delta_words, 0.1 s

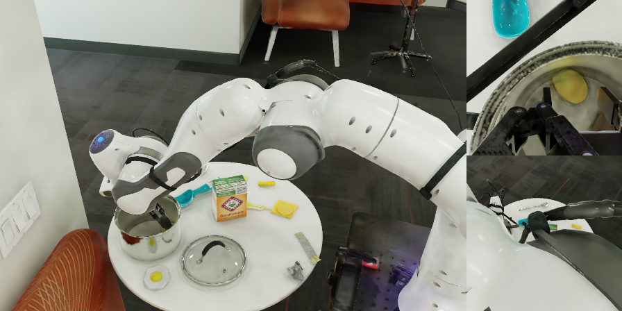R -194 924 960, 30 93 24, 56 3 -83, 53. Camera 973, 0 59 81, 100 0 0

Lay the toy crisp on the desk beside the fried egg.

R left 2 down 4 near 3 tipnear 1 tipleft 1 open 1
